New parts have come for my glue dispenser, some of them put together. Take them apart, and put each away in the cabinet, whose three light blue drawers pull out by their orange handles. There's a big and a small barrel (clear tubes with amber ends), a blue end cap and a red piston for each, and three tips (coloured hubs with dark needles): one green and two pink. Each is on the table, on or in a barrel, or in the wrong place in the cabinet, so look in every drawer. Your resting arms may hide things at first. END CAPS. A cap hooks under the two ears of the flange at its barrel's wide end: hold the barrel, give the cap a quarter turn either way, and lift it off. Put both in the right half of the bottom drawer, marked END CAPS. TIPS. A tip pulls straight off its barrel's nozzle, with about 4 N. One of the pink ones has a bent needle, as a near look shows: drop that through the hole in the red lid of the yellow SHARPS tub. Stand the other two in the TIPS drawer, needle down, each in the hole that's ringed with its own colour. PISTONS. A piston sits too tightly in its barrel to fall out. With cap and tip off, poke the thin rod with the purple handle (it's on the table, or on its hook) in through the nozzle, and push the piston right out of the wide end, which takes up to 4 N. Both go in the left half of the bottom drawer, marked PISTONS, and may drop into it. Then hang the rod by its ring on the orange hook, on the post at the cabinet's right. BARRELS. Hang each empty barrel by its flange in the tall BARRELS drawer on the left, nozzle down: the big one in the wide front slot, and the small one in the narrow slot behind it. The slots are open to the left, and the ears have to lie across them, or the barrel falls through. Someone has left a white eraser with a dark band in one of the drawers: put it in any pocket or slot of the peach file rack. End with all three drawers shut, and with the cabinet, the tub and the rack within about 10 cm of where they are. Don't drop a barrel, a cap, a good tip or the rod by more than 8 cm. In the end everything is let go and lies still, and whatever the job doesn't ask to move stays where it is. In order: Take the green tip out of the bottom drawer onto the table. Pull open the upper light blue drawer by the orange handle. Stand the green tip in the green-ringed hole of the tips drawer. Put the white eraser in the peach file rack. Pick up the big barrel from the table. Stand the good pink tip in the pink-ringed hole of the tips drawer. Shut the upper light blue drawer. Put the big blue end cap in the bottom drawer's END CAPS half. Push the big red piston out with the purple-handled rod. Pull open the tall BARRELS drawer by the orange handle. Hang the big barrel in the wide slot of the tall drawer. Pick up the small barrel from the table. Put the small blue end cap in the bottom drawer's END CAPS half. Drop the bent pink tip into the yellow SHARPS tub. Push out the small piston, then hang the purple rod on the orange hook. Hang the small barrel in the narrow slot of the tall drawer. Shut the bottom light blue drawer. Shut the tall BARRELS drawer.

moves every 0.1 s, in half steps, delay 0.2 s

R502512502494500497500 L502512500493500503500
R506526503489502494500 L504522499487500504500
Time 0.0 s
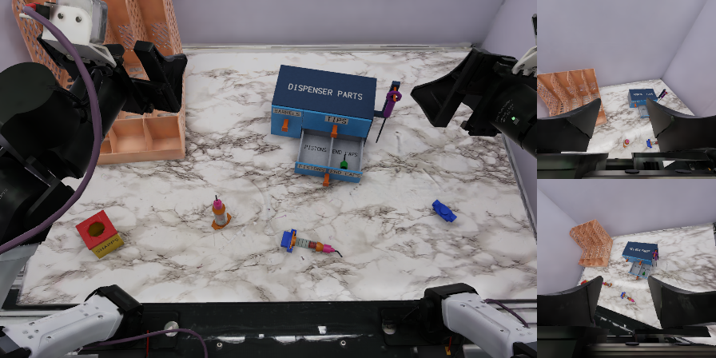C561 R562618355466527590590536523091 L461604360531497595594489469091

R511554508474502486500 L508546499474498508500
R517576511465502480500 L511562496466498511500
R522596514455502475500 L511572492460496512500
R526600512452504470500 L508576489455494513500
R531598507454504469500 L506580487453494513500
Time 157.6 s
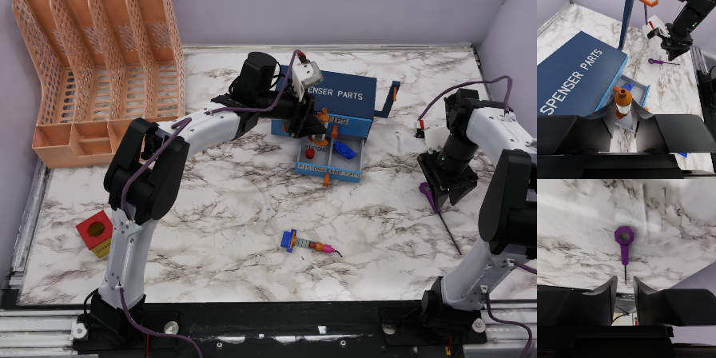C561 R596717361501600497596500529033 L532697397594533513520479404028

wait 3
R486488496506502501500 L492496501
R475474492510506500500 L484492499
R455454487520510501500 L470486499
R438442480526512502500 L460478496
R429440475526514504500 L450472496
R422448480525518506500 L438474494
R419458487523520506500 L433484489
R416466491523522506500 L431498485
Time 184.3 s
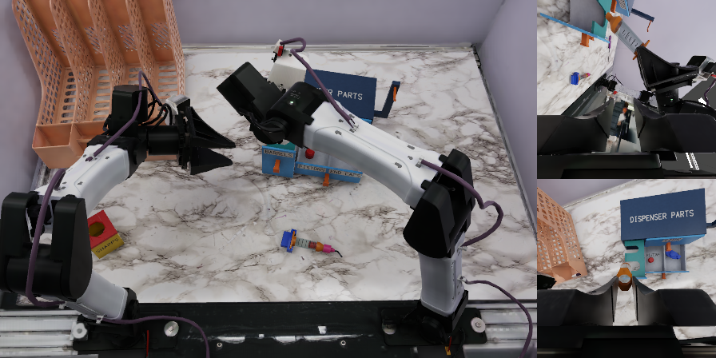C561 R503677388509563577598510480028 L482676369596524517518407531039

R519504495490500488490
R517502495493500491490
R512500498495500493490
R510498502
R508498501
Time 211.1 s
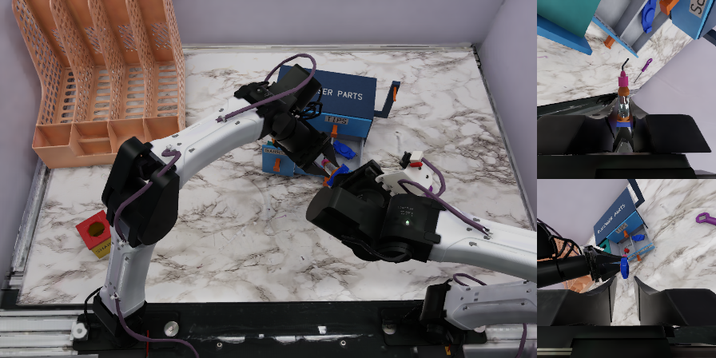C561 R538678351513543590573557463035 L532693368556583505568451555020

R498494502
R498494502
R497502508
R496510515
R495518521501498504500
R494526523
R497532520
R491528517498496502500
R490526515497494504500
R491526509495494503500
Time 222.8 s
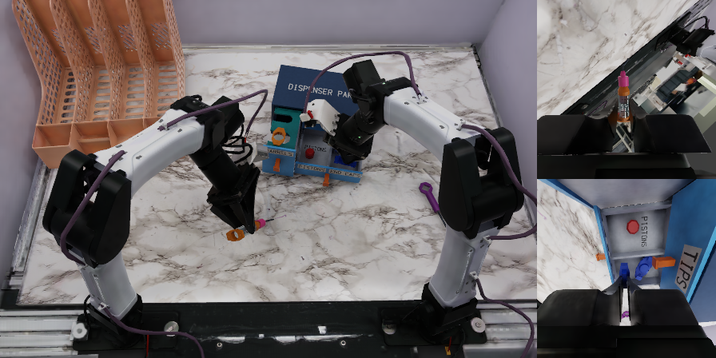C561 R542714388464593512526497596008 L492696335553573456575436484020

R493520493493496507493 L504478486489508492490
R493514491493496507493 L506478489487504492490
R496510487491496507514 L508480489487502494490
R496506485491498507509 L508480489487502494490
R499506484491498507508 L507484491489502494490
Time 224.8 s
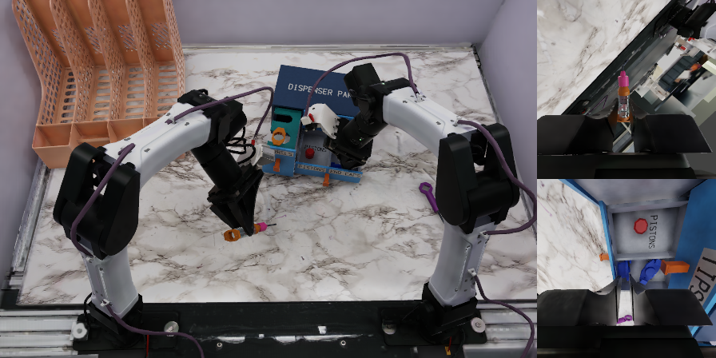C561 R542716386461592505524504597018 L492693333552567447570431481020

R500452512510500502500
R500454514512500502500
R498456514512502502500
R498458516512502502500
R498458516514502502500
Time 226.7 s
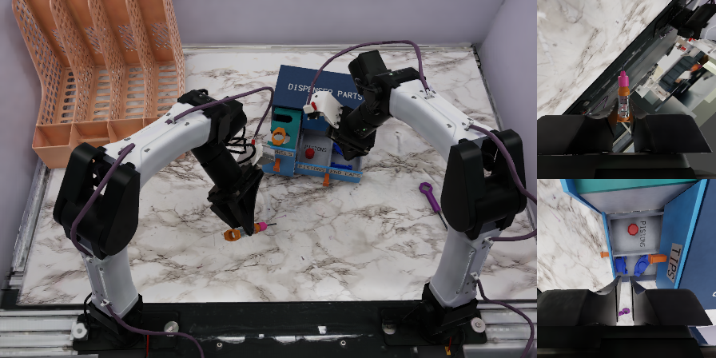C561 R542708388460591511524499597018 L492693333552568448570431480020

R499504494500498498515
R498498490502498498515
R495484479509498497511
R492466472516496499500
R487446468523496497500
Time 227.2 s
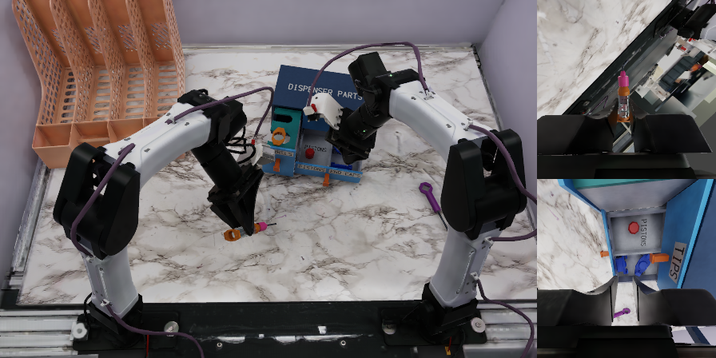C561 R543709387461592510525500597032 L492693333552568448570431480020

R481430469530494501500
R478430470530494501500
R483442469529496498500
R485452469527496498500 L514504504499502494490
R485458467527496496500 L529508507500506490490
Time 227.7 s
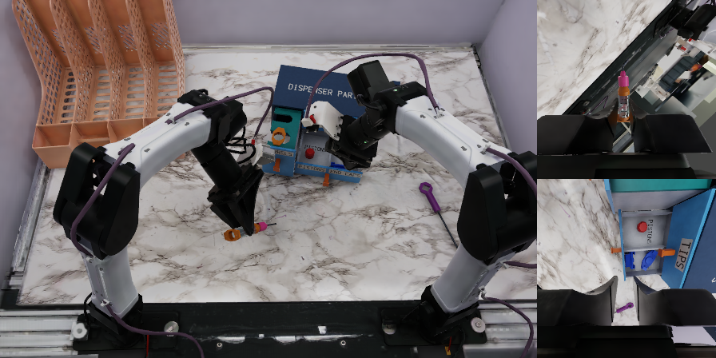C561 R541702380463591519522489597032 L492693333552568448570431480020

R487460470527496498500 L557514513501512480490
R486460473527496498500 L580518517503516470490
R490468484522498499500 L571512513503514470490
R488470484522498499500 L572508515503514466490
R489472480524498500500 L572506515504514464490
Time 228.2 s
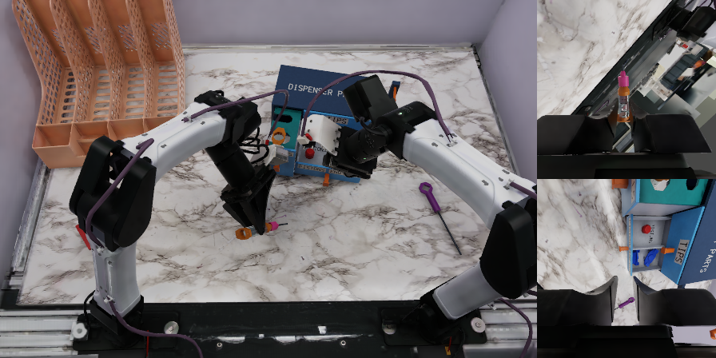C561 R539697372464589528518477596032 L498696335551566445566429476020

R486472473527498498500 L576504518504514462490
R484468471529498498500 L575508514504516462490
R484466471533498499500 L567506513502514464490
R486470472533498499500 L561500512501514466490
R486474463537498498500 L559498513501512466490
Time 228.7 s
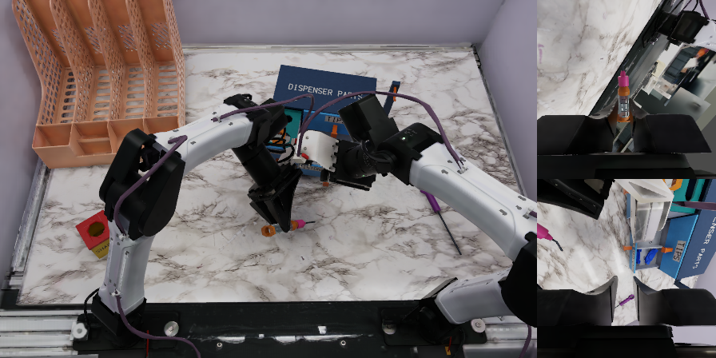C561 R537695366466586537514466593032 L510700337555561442554422470020

R484474461541500498500 L557498509501512468490
R481478453545500499500 L548496505500510472490
R482482449549500500500 L538496504500510474490
R482490449551502500500 L524492502499506480490
R485494455551506500500 L516490501499504482490
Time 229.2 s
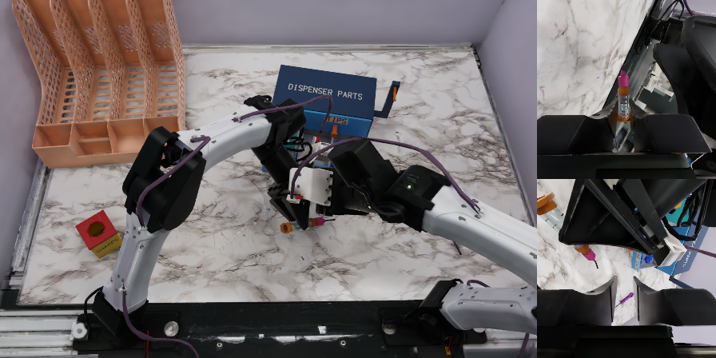C561 R534694353465580550506449586032 L520702340558555440544417465020

R490490476542510503500 L510488498499504484490
R494490489538512506500 L509488497498504486490
R495488495533512507500 L509490497498504486490
R495492491529510509500 L509490497498502488490
R492490489525508508500 L507492497498502490490
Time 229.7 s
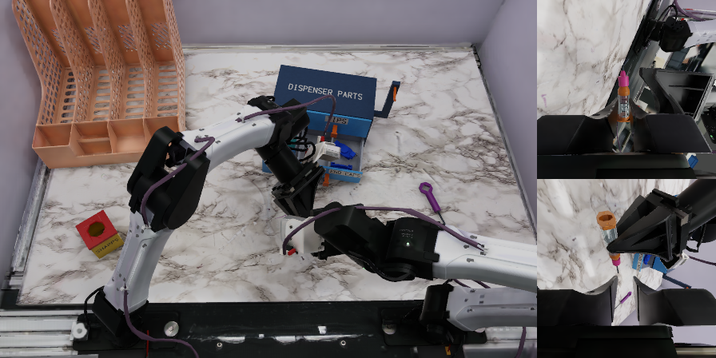C561 R531697342466569564499432573032 L521702340558554439540416464020

R493488493523508510500 L504494499497502491490
R494486499519508509500
R496488499517508509500
R496490499515506506500
R495494495515506506500
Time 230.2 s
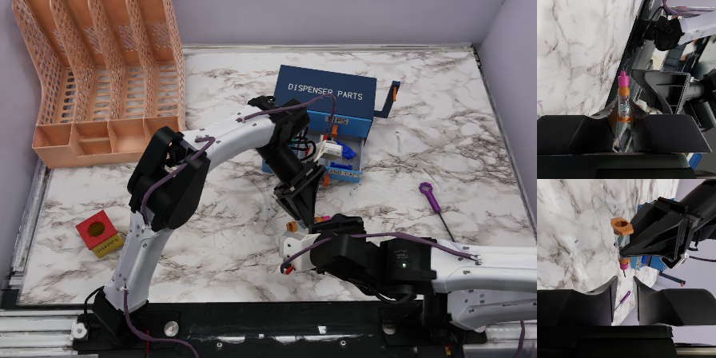C561 R530699339466563570499425566032 L522701340561550438535413465020

R495498493515504504500
R495496495514506504500
R498494500512506504500
R497488506509506506500
R499488506507506507500
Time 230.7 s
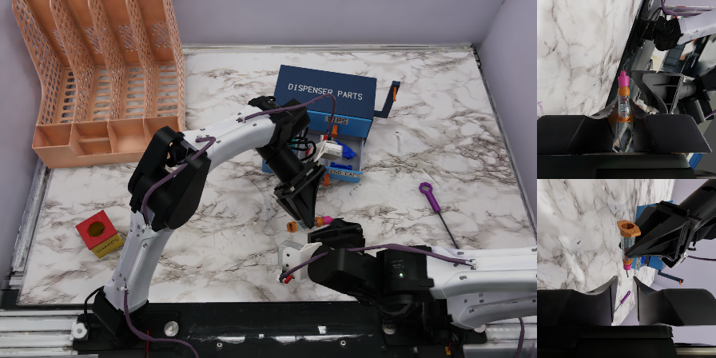C561 R530700337466559573499422563032 L522701340561549438534413465020

R497488506507504505500
R499488506507504505500
R499490504505504505500
R500494502
R498496500
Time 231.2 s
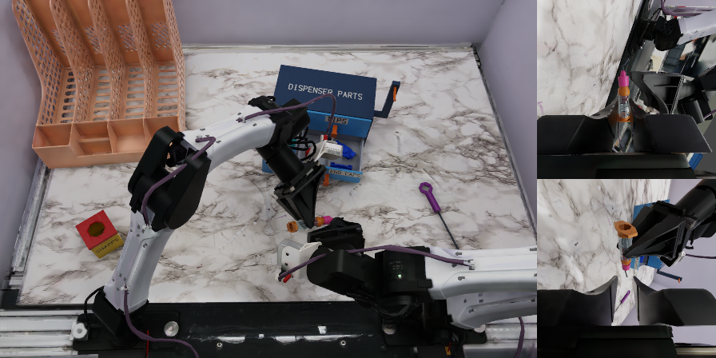C561 R529699338466557575501421561032 L522701340561549438534413465020

hold
hold
hold
hold
R497506508
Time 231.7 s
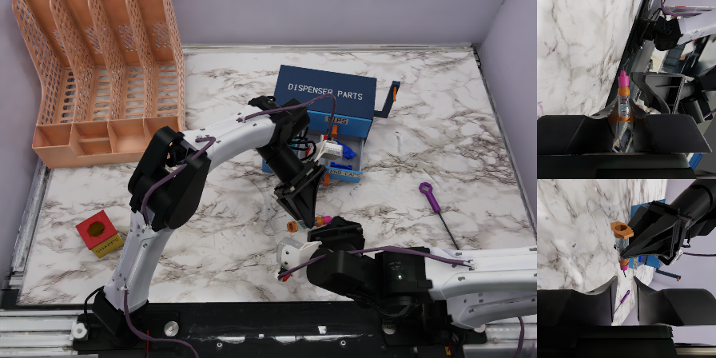C561 R529698338466555576503420560032 L522701340561549438534413465020

R494512515
R490518525
R490522527
R486520524
R483516520498494500500
R483516518498492500500
R486514512498492500500
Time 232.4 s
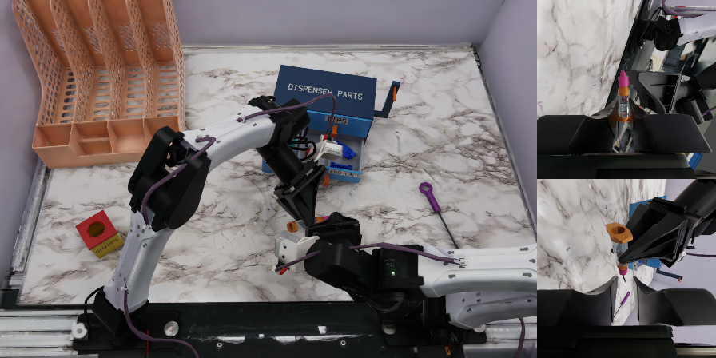C561 R529701341468554578505419559032 L522701340561549438534413465020

R488514512496492497500
R486514512496494499500
R486514514496494499500
R489512508496494497500
R491510505496494497500
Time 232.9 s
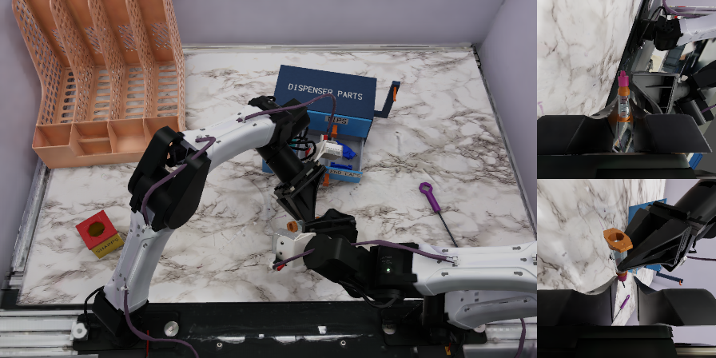C561 R527702344467554578505419558032 L522701340561549438534413465020

R491508503496494497500
R494508501496494499500
R494508501496494497500
R496508501496494497500
R496506501496496497500
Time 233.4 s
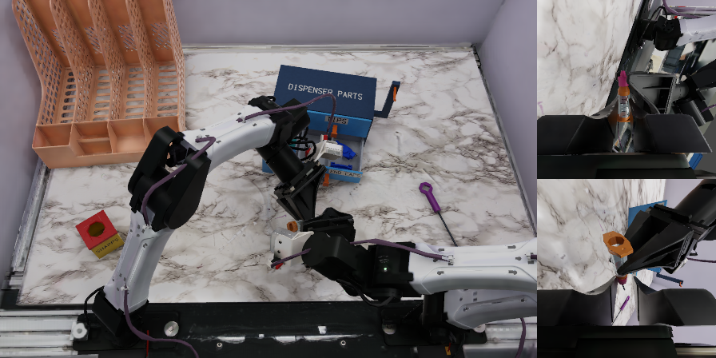C561 R527703345467553578504419558032 L522701340561549438534413465020

R498506502
R498504500
hold
hold
hold
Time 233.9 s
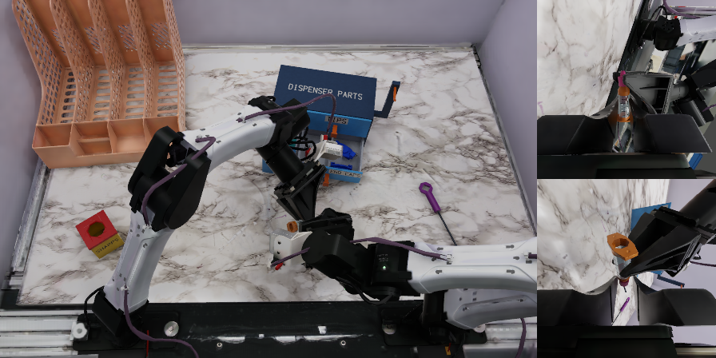C561 R526704345466555576502420559032 L522701340561549438534413465020

hold
R500498500500500502482
R500498500500500502482
R500498500500500502487
hold
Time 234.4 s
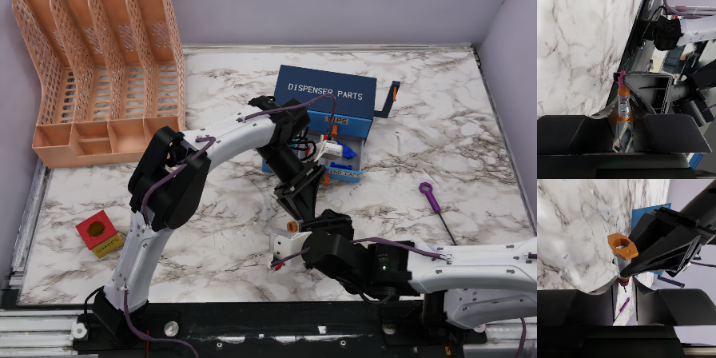C561 R526704345466555576502420560023 L522701340561549438534413464020

hold
hold
R500498500500500500483
hold
hold
hold
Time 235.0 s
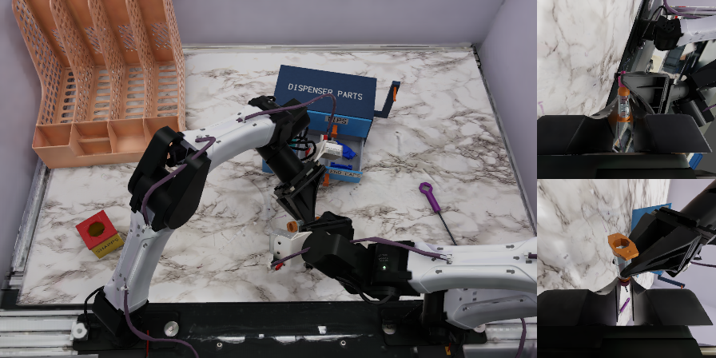C561 R526704345466556576502420560018 L522701340561549438534413464020

hold
R504498501
R506500503
R512500504
R517502507
R521504507
R527506508
R531510511505504495490
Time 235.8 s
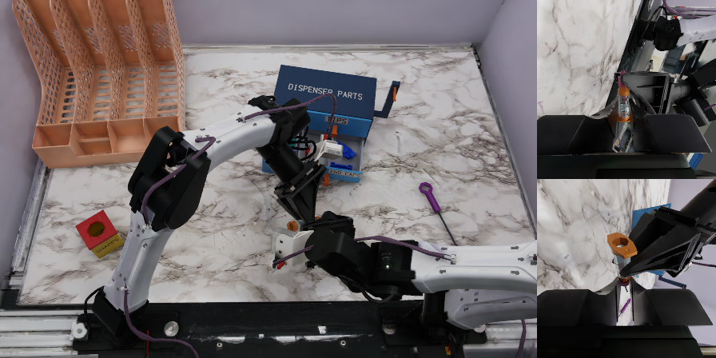C561 R526704345463556574503421561018 L522701340561549438534413464020

R535510512505506493490 L498502498
R539512512504506490490 L496502497
R529508509503504492490 L498502498
R525508508503502492490
R523510506503500492490
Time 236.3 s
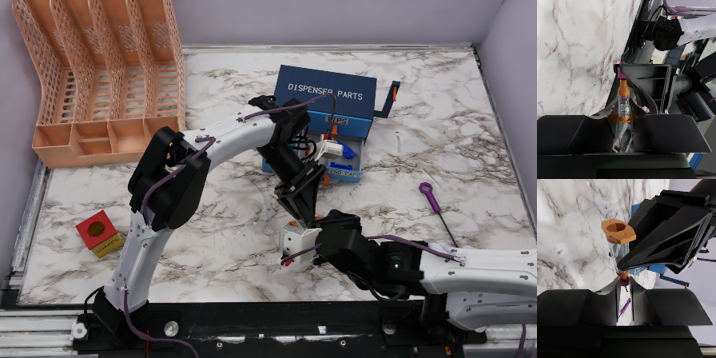C561 R530704346464555575505420560018 L522701340561549438534413464020

R520512503501500494490
R510510502
R502506498
R500508498
R500508498
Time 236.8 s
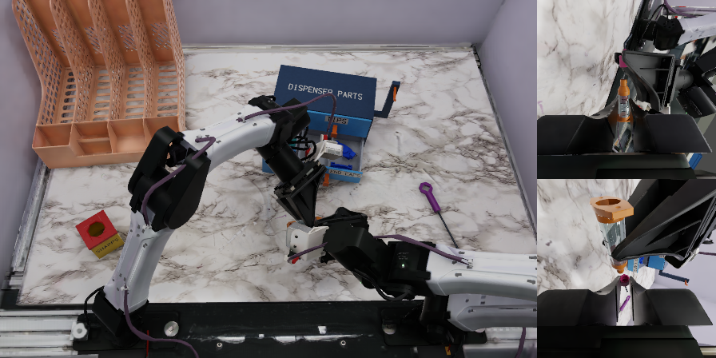C561 R533705347465554576504420559018 L522701340561550438535413465020

R500508498
R500508498
R500506500
R500504500
hold
hold
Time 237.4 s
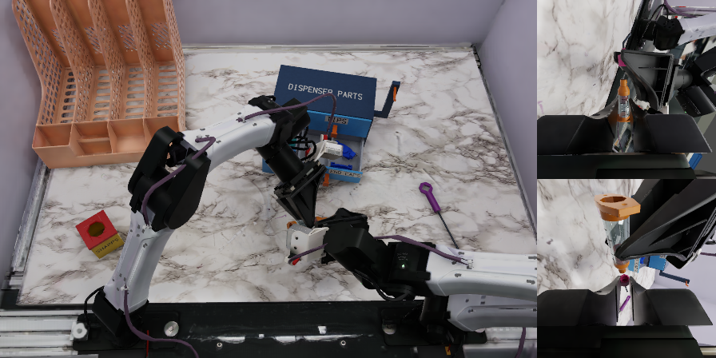C561 R534705347465555576503420559018 L522701340561550438535413465020

hold
L494494499502498500490
L488488500
L473470502507496495490
L463450504513496492490
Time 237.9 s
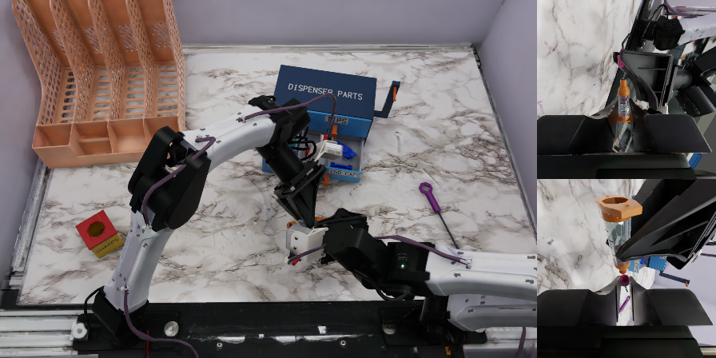C561 R533705347465555576503420560018 L522701340560549438535413465020

L448424508520494487490
L443398513529494480490
L456408507525498482490
L457410503527498482490
L455416501525498484490
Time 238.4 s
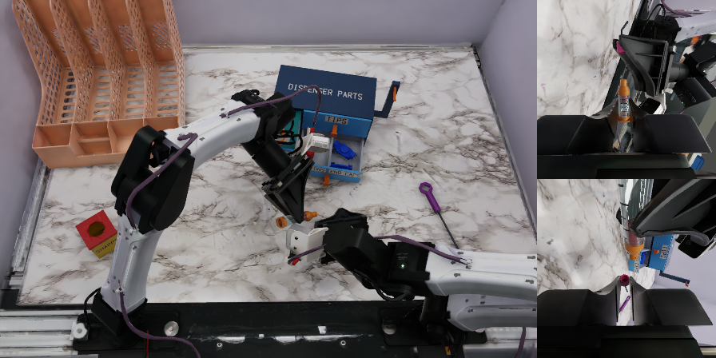C561 R534705347465555576503420560018 L516695342564550443534414463020

L455422501525498484490
R484498499497498504490 L453406505529496480490
R470496499497498508490 L455398505534494479490
R462496498494496509490 L461402504534494479490
R433484500493494521490 L471400504536494477490
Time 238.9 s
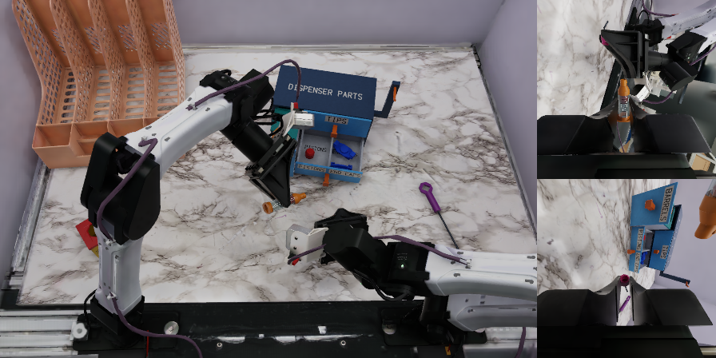C561 R533706347466556576502420560018 L509682344570551451529416454020

R407470500491494531490 L479402507538494478490
R385460500488494541490 L486402510538494476490
R375458499487492543490 L498402514541492474490
R373458494485490544490 L507402517543492472490
R374460492485490544490 L515402519543490472490
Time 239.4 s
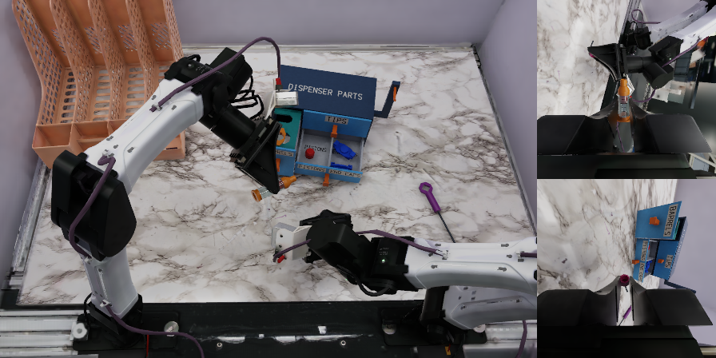C561 R524708348461558571505424565018 L504669345577551461524421444020

R400462492488492537490 L514416516536492477490
R400462490488492537490 L525422518536492477490
R396460490488490539490 L535424520538490476490
R380456491486490540490 L546422519541490474490
R398458490488490535490 L539428512536492477490
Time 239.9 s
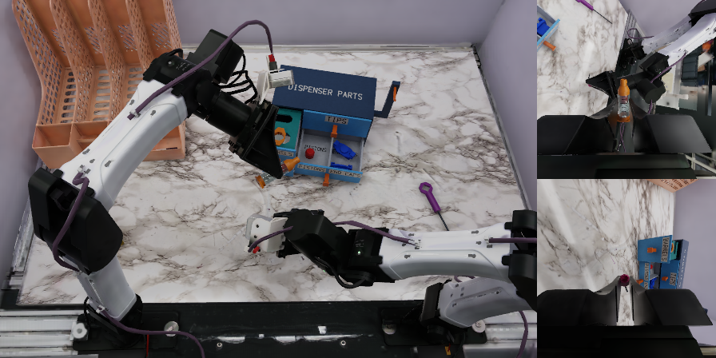C561 R509706348449557565514431571018 L506660347583548472520427435020

R396456490488490537490 L533438509531492481490
R395454488488490537490 L529452511527492484490
R381454487486490540490 L528458513525492484490
R401456488488490535490 L523460508523494485490
R401454486488490537490 L514460504520496487490
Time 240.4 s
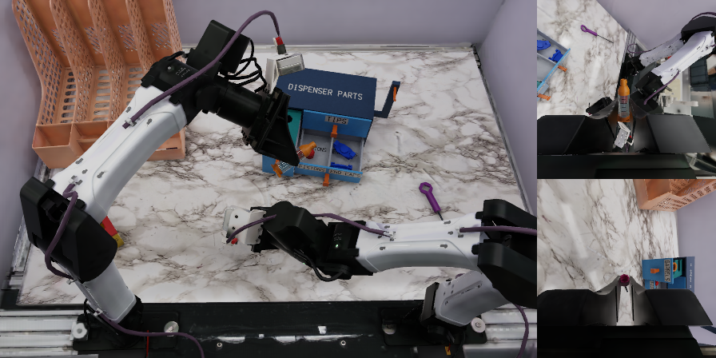C561 R494704348439553559520439577018 L513654349588544481517434427020

R397452486488490537490 L506462501518496489490
R381448487486490540490 L502464498518498491490
R399452486488490535490 L500464498516498490490
R399450484488490537490 L501464496516498490490
R397448484486488536490 L501466496516498490490
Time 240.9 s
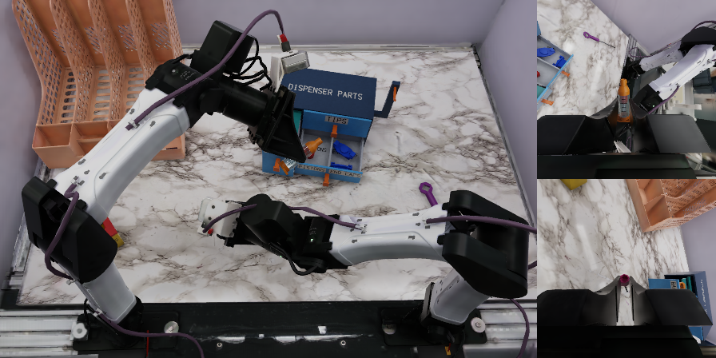C561 R479702348430548553526448581018 L515653350589543483517436425020

R379444485486488540490 L501476496511500494490
R400450482488488535490 L502492500
R402452481488488535490 L503508505
R398452478486488536490 L503512507
R381446481486488540490 L503512507
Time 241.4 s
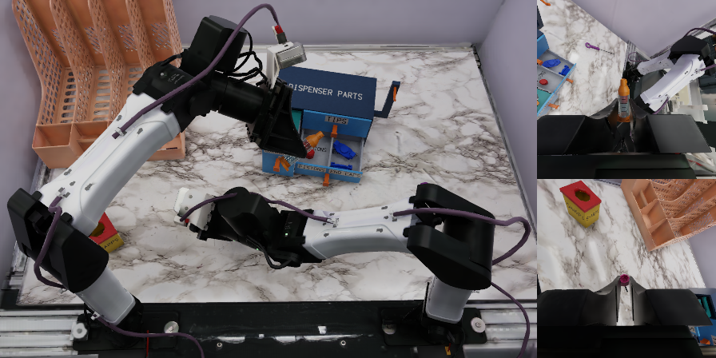C561 R465700348422541547529458586018 L514647349591539487514441420020

R402448481488488537490 L503512507
R402452479486488536490 L503512505
R400450478486488536490 L501510504
R381446481485486542490 L501506504
R404452479488488535490 L500502502
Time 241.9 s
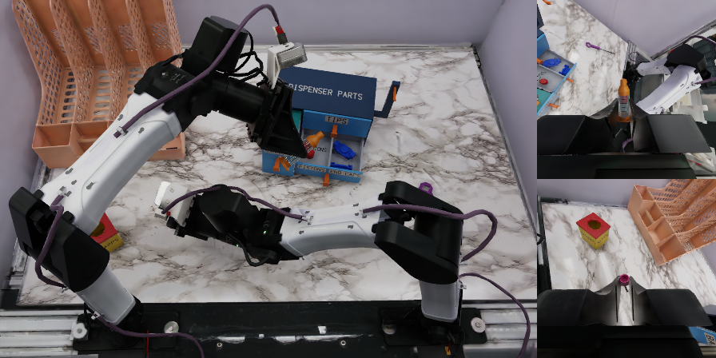C561 R451699348415533541531468590018 L515648350591540487514441421020

R407456475487486534490
R401456474486486536490
R382450475485486542490 L498496498
R407456475488488535490 L498496498
R415462473487488532490 L498496498
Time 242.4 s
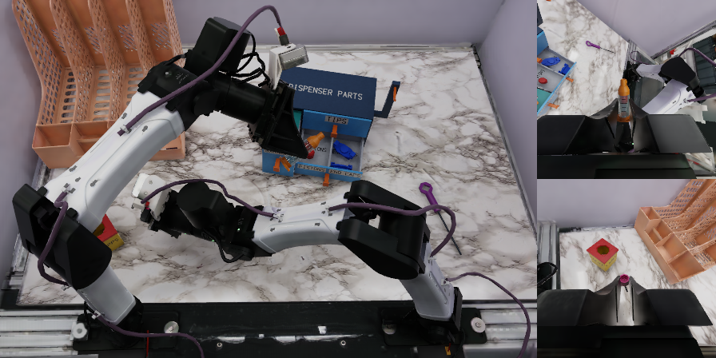C561 R436698349409523536532480593018 L515649350591540486515440421020

R421458471489488531490 L498496498
R415450476490488535490 L498496500
R423456474491488531490 L498496500
R436464472492488527490 L498496500
R450462472493490521490 L500496500
